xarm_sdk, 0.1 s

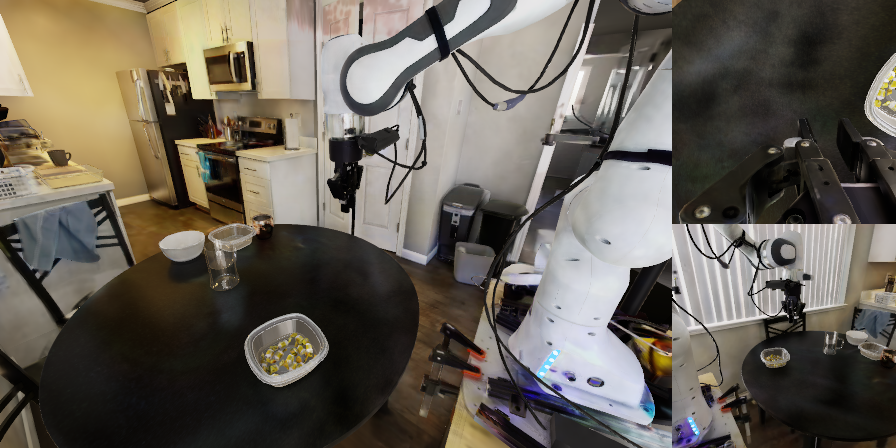R 472 51 346, -1 -7 -100, -6 100 -7, 24. Camera 139 592 578, 51 -76 -41, -83 -56 0
arm.set_servo_cartesian([472.5, 50.6, 346.3, -175.7, -0.6, -176.3])
arm.set_gripper_position(230)

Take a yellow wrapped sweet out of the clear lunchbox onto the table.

arm.set_servo_cartesian([490.9, 113.7, 292.4, -177.7, -0.1, -178.3])
arm.set_gripper_position(214)
